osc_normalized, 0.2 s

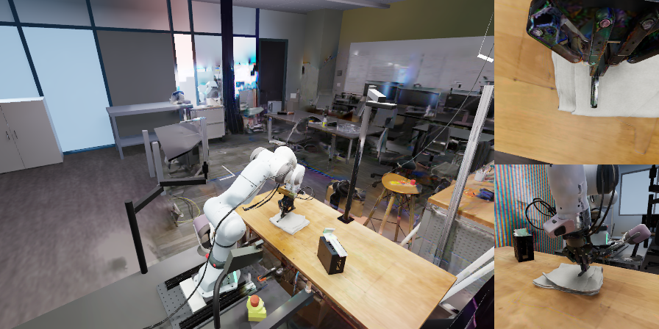R 535 197 49, -42 -7 -90, 25 -97 -4, 9. Camera -402 -784 1000, 51 76 -40, 83 -56 0

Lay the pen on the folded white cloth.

[-0.002, -0.002, -0.008, 0.004, -0.001, 0.001, 0.14]
